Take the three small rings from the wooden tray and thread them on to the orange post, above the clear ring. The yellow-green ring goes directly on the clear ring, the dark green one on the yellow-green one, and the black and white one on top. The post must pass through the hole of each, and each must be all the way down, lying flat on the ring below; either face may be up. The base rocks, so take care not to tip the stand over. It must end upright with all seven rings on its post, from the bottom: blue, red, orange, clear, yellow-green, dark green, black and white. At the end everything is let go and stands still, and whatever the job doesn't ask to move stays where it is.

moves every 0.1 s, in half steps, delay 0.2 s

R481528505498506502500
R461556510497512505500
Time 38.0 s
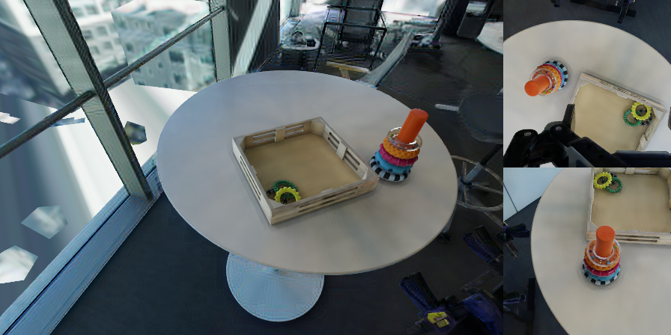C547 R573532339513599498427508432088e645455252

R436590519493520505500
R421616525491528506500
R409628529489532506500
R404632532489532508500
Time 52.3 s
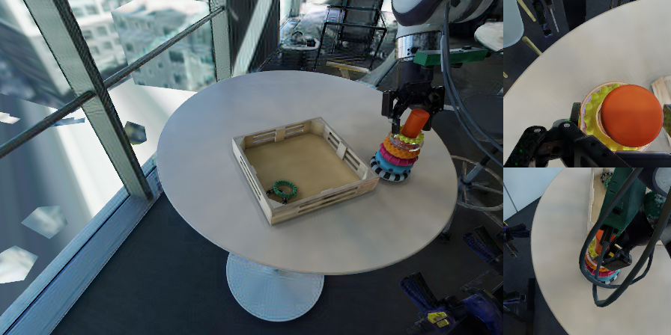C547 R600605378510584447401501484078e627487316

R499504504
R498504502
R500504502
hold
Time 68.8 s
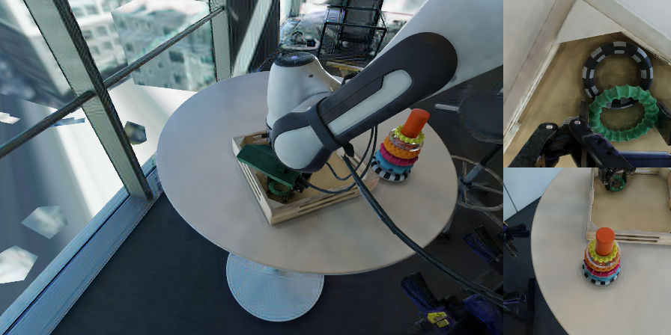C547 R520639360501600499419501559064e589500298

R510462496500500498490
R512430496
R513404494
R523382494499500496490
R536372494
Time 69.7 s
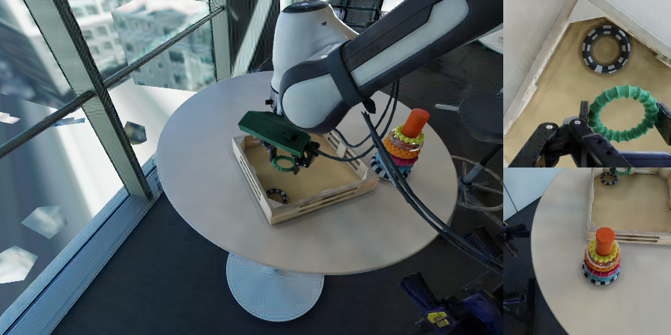C547 R524615364501600503419499558064e597487294

R645424517509500494490
R644426513510500496490
R640426512510500496490
R637424510510500496490
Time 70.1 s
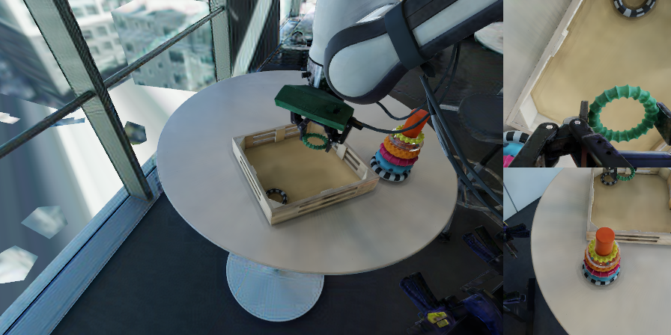C547 R544604371504600508419499558064e607476290

R635424510512500498490
R634424513512500498490
R636428512510500498490
R636430512510502498490
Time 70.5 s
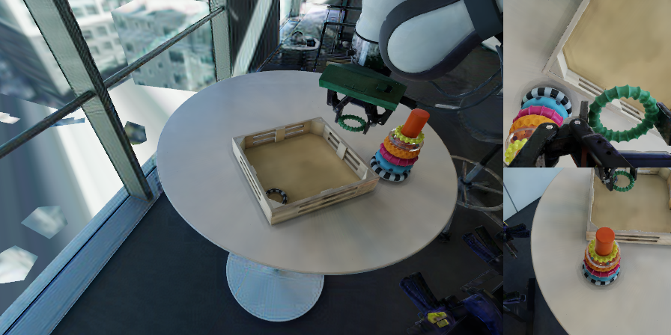C547 R564594375507599514418498558064e618467285

R634446515508502501490
R632462517506500501490
R622486517
R612502518
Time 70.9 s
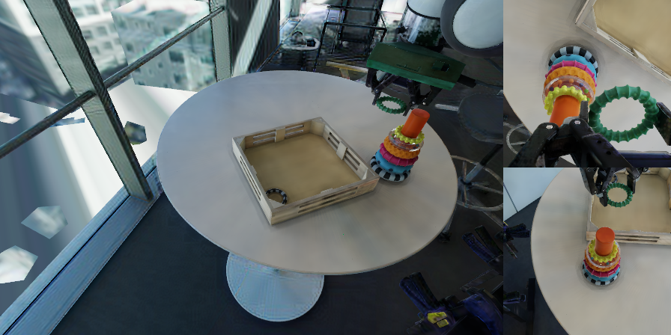C547 R584585379510598518419497558064e628462280

R587518510
R563528504500502500490
R530518497
R507506495
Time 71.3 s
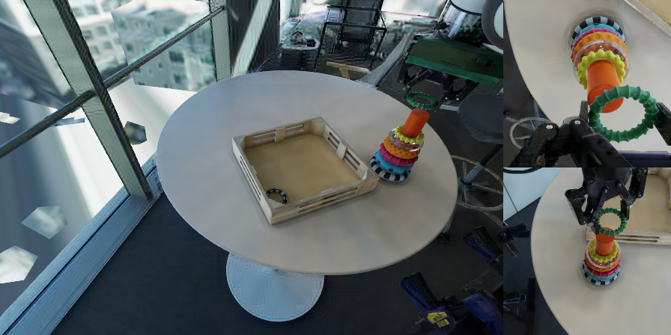C547 R600587382510598518419498558064e633460279

hold
R496496503
R496496503
R496496503
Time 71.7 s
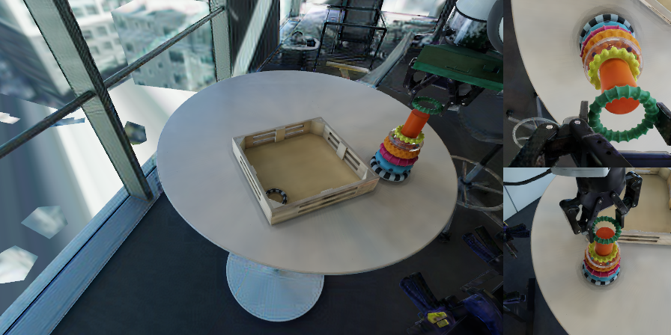C547 R601588381510598517418498558064e634460279

R496496503
R496496503
R496496501
R498496500
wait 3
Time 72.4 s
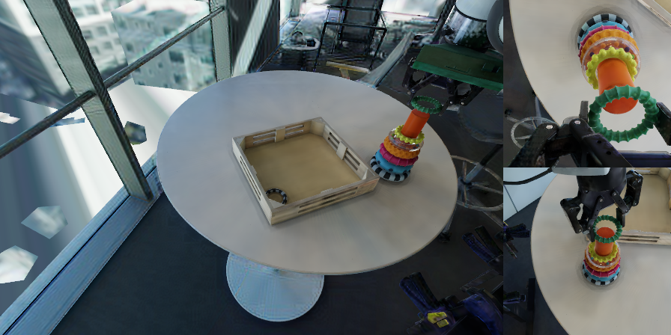C547 R601588381510598518418498558064e634460279

hold
hold
hold
R497512496497500505490
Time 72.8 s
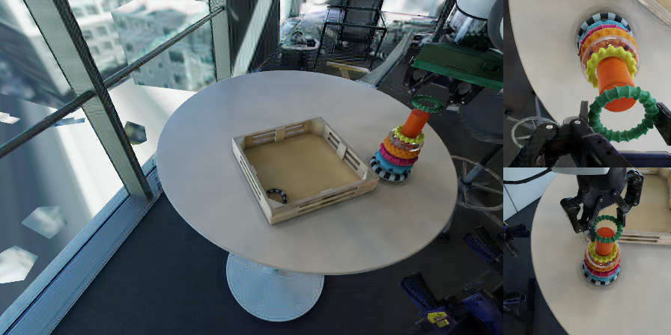C547 R601587381510598518419497558064e634460279

R495524493495500507490
R495530495497500507490
R496532499
R496534503
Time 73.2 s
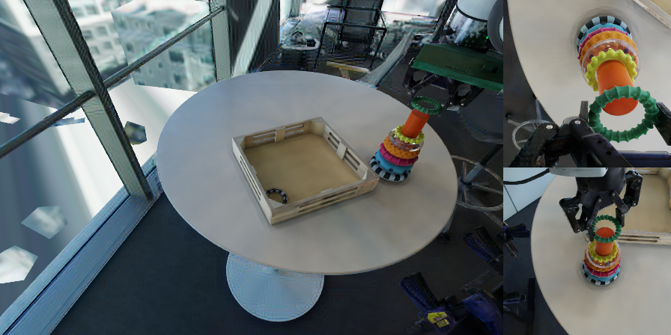C547 R600589380508598517420496560064e634460279

R497536505
R497536507
R497536509
R497540509
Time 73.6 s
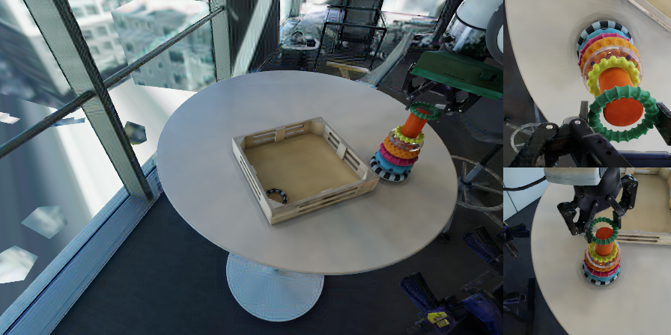C547 R600592379507598517420495559064e633460280

R497544509
R499558504
R502572502494496499490
R501570504
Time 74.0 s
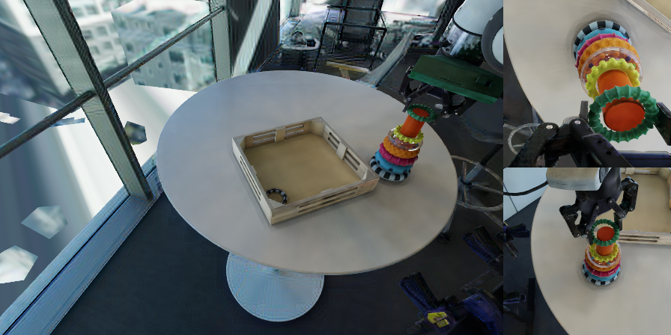C547 R600594380507598518420494560064e631461281

R499560508
R497538509
R498520511498498498490
R496510511498498500514
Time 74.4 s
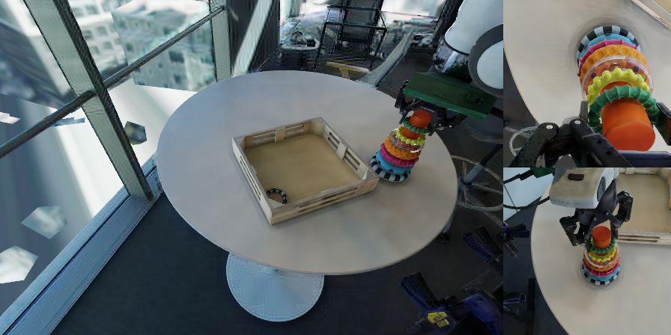C547 R601602379507598517420496559064e628463285

R496506511498498500514
R496506511498498500514
R496506511498498500508
R496506511
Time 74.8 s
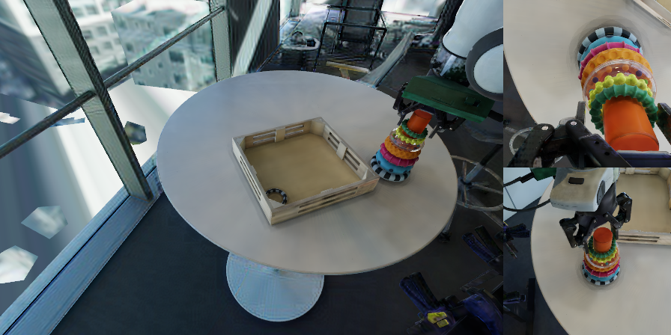C547 R601602379508598517420496559077e628464285

R496506511
R496506511
R498508511
R501508506
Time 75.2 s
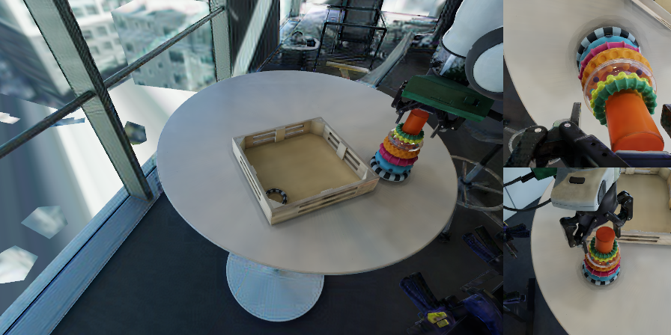C547 R600602380507598517419496559077e627464286

R501506504
hold
hold
hold
